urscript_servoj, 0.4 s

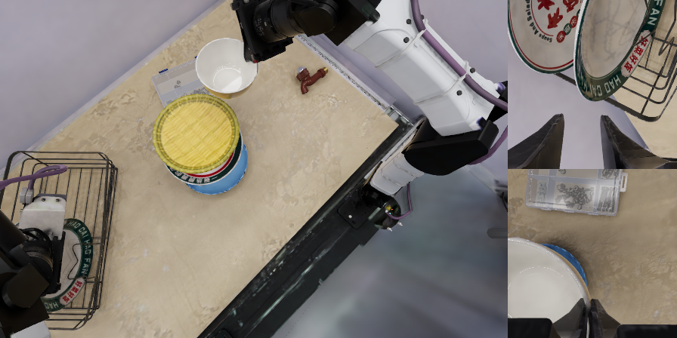R joints 11 97 116 -68 5 23, 393 -227 312, 65 4 -76, -16 -97 -19, 5. L joints -10 94 95 -65 -26 40, 365 338 249, 47 37 -80, -53 -61 -59, 29. Camera 139 -1 767, 18 -16 -97, -69 -72 -1
servoj([0.1955, 1.6921, 2.0162, -1.1873, 0.0824, 0.3997]) # right
rq_move(240) # right
servoj([-0.1780, 1.6322, 1.6614, -1.1318, -0.4613, 0.6916]) # left
rq_move(173) # left

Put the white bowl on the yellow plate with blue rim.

servoj([0.3618, 1.7681, 2.1996, -1.3275, 0.1632, 0.4824]) # right
rq_move(255) # right
